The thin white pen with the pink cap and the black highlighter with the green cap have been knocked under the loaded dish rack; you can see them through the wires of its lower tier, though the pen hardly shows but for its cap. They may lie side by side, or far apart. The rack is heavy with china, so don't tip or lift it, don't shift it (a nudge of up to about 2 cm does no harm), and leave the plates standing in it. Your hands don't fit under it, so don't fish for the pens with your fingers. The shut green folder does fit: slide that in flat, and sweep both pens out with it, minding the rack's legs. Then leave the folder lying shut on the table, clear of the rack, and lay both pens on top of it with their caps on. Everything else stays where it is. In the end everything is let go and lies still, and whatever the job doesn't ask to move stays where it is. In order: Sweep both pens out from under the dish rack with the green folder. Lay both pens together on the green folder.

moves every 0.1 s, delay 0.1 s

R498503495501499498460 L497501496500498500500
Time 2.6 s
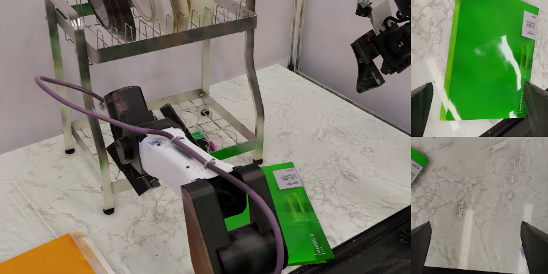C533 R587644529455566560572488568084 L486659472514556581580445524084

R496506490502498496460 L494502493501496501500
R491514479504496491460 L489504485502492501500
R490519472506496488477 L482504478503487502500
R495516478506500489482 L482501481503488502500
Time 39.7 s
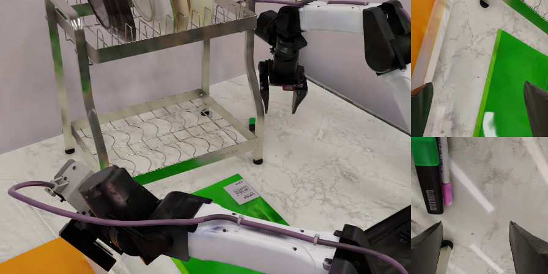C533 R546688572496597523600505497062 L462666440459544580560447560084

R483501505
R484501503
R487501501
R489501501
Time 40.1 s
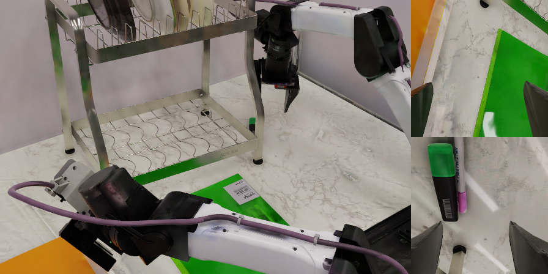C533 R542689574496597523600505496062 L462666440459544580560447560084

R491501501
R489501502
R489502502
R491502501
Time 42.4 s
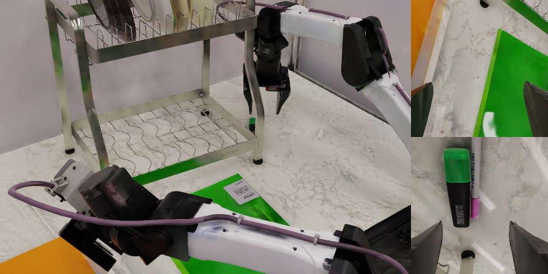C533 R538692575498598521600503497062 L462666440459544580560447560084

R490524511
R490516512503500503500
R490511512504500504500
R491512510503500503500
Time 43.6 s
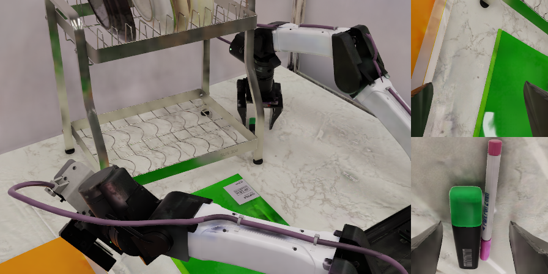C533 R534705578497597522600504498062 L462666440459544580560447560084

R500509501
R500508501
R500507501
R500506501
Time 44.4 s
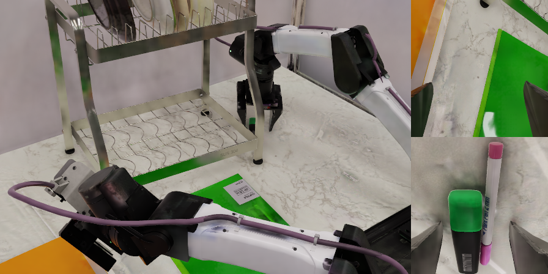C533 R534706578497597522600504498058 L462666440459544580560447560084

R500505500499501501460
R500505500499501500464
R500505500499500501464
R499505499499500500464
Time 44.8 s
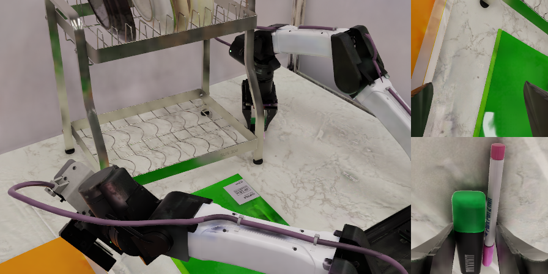C533 R534706578497597523600504498036 L462666440459544580560447560084

R499501499
R499498499
R503487499
R506478499
R515466497
R523454495
R531449488500498501490
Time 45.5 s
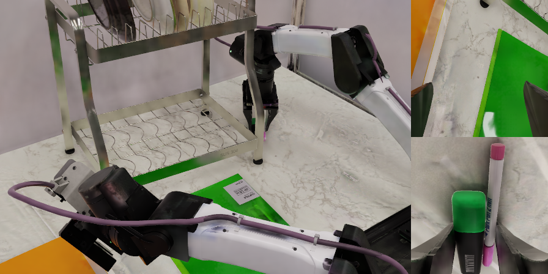C533 R535706578498598521600502498036 L462666440459544580560447560084

R536443480501496503490
R528445481503495504490
R517451480505493507490
R511462477506491508490
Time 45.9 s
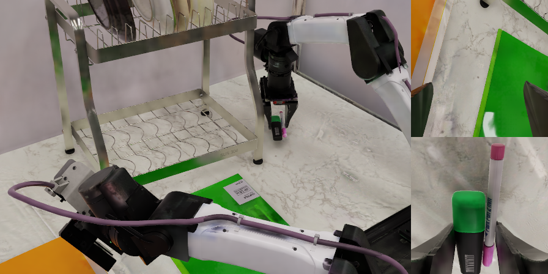C533 R547698571502598518600498500036 L462666440459544580560447560084

R516474467503489506490
R509475475503491506490
R506472479505491507490
R504472477506490508490
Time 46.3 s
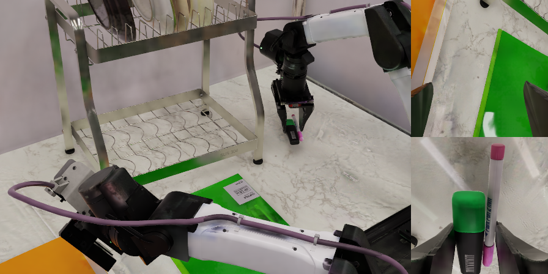C533 R555695562500598517600499507036 L462666440459544580560447560084

R511475465504489506490
R506474472504490506490
R505474474505490507490
R506477473505490507490
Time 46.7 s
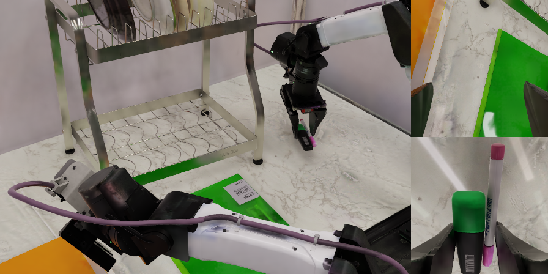C533 R560694552498598517599499514036 L462666440459544580560447560084

R513481463503489506490
R508479471503490505490
R506478472503490506490
R506480471503489506490
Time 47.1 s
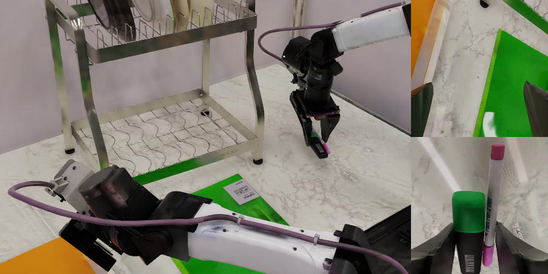C533 R565692543496598518597500522036 L462666440459544580560447560084

R513484461502488505490
R509484469501490505490
R501483469502488505490
R496485466502487505490
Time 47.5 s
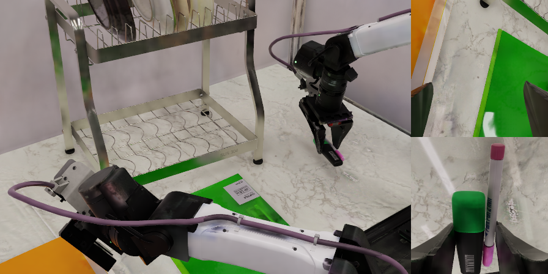C533 R570691533493598518595501531036 L462666440459544580560447560084

R497489461501486504490
R491488458500484504490
R484486460500483504490
R480488462500483503490
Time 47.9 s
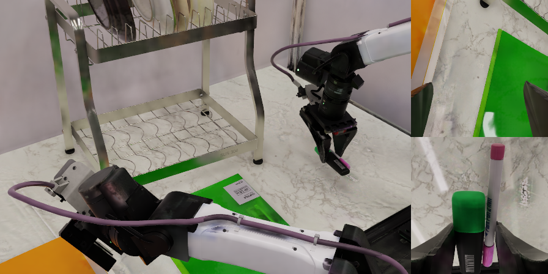C533 R569690522489598518590502544036 L462666440459544580560447560084

R480490458499482502490
R482490457499483502490
R483490460499484502490
R480490460499484502490
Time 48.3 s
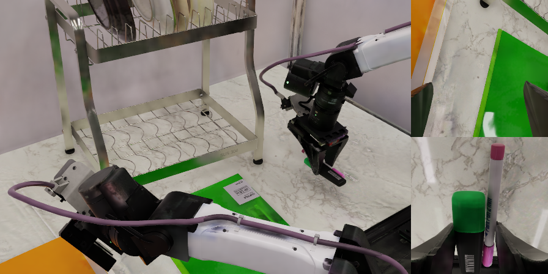C533 R562690510485598516579502561036 L462666440459544580560447560084

R476490462499485501490
R474490466499486501490
R465490472499486502490
R459488478499487502490
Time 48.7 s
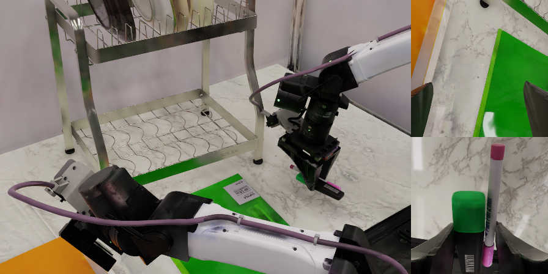C533 R557691499484598512566501575036 L462666440459544580560447560084

R454486480499486503490
R450486480499485503490
R452486480499484503490
R452487481498483502490
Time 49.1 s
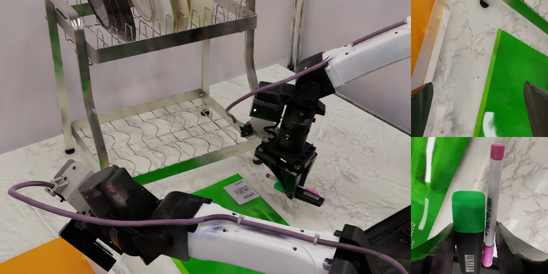C533 R543691493482598510556501583036 L462666440459544580560447560084

R466487485498487502490
R467487484498487501490
R467487483498486500490
R457485480498483501490
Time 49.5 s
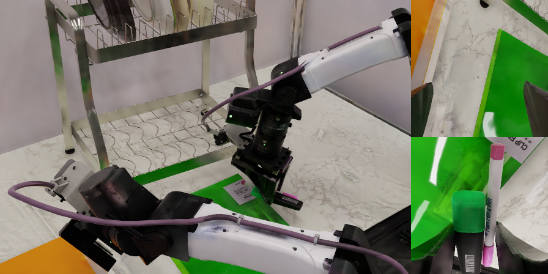C533 R532692489481598508545502589036 L462666440459544580560447560084

R466487482498486501490
R470492482498487500490
R472495481498487500490
R471496483498489500490
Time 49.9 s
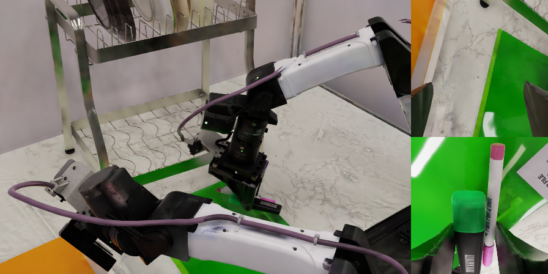C533 R520692485480598505534502594036 L462666440459544580560447560084

R475503482498491501490
R483506484498493500490
R486506486498495501490
R485501488498496502490
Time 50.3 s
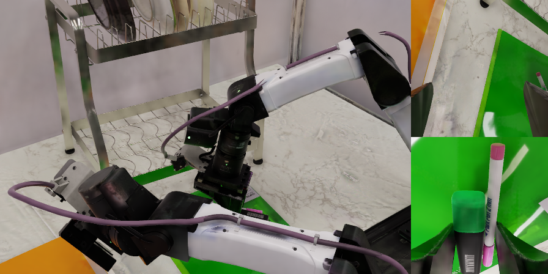C533 R514698482482598504527501596036 L462666440459544580560447560084

R484498489498497504490
R484495490498498505490
R483494491498498506490
R484495492498499506490
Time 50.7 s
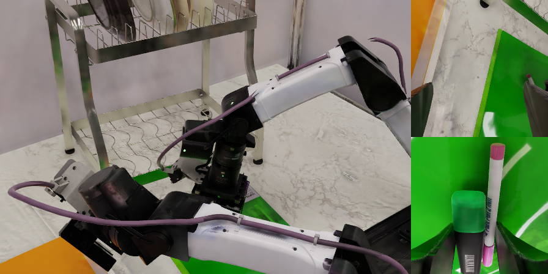C533 R513703480484599504526501597036 L462666440459544580560447560084

R485496492498499505490
R487495492498499505490
R489496493498499504490
R490497493498499504490
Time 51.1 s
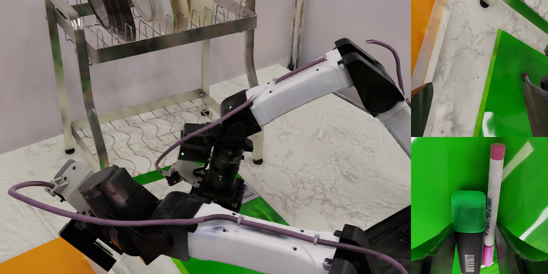C533 R512704480482598504525501597036 L462666440459544580560447560084

R492497493498499503490
R493496493498499502490
R494496493498499502490
R494496493498499502490
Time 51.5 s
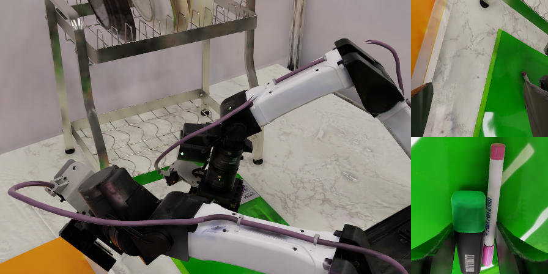C533 R511704480481598503525501597036 L462666440459544580560447560084

R494496493498499502490
R494496493498499502490
R494496494498499502490
R494496494498499502490
R495496496
R496496498
R498496500
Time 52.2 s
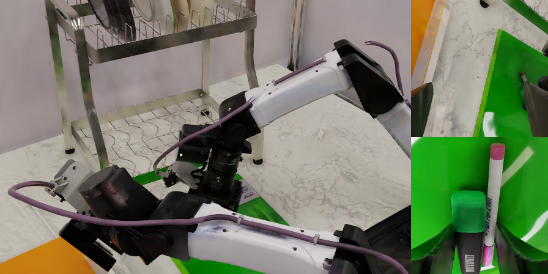C533 R510704478480598502524502597036 L462666440459544580560447560084

R499497501
R499497502
R499497502
R500497502
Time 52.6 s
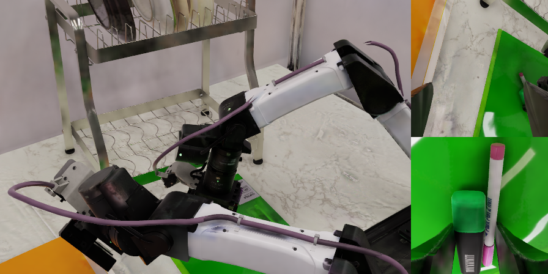C533 R510704478480598501524504597036 L462666440459544580560447560084

R500497502
R501498502
R501498502
R501498502
R501498502
R501498502
R501498501
R501498501
R501498501
R501498501
R501498501500500500516
R501498500500500500516
R501498500500500500516
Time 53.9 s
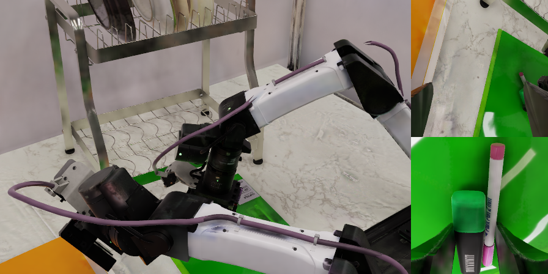C533 R509704478480598501524504597043 L462666440459544580560447560084

R501498500
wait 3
R501493500
R501488500
R500472500
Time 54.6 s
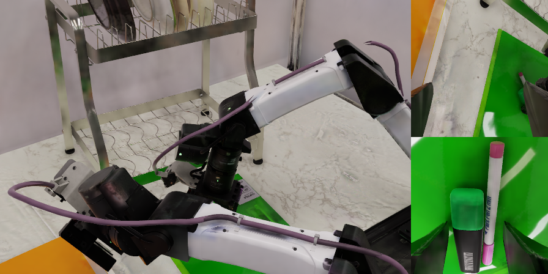C533 R510704478481598501524504597051 L462666440459544580560447560084

R499457500
R498440500
R502431500
R507441500
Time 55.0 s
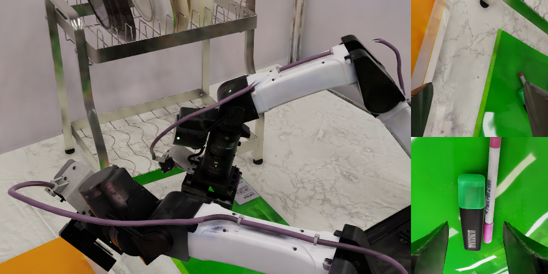C533 R508693478478598501524504597051 L462666440459544580560447560084

R511455500500500497500
R515479500500500495500
R513494500500500494500
R509502500500500495500
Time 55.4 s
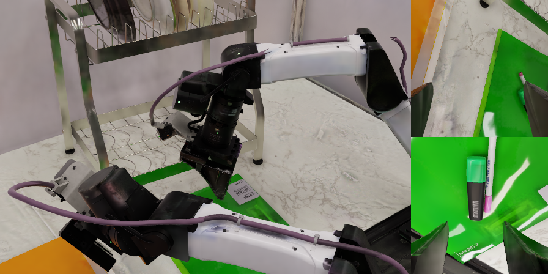C533 R508678478476597501523505597051 L462666440459544580560447560084

R505502500500501497500
R502502500
hold
hold
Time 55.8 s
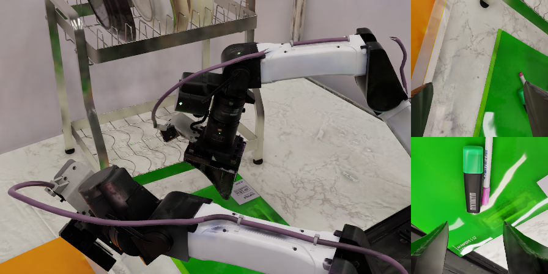C533 R510678478479598501524504597051 L462666440459544580560447560084

hold
hold
hold
hold
hold
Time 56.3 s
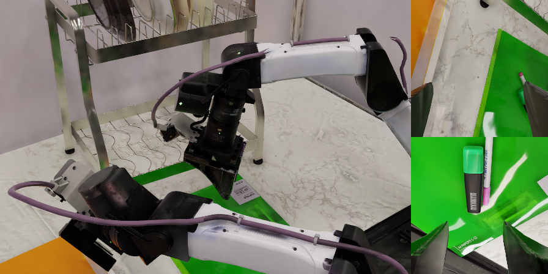C533 R510678478479598501524504597051 L462666440459544580560447560084

hold
hold
hold
hold
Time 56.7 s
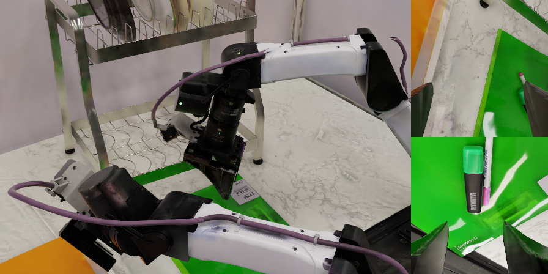C533 R510678478479598501524504597051 L462666440459544580560447560084

hold
hold
hold
hold
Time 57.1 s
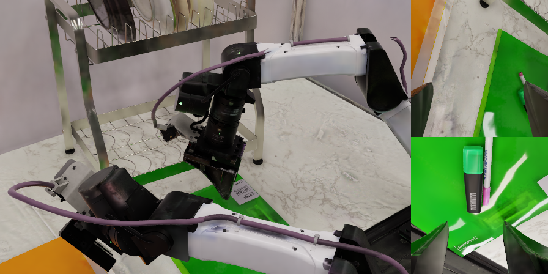C533 R510678478479598501524504597051 L462666440459544580560447560084

hold
hold
hold
hold
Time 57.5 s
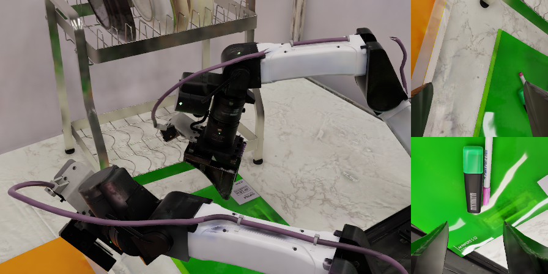C533 R510678478479598501524504597051 L462666440459544580560447560084

done
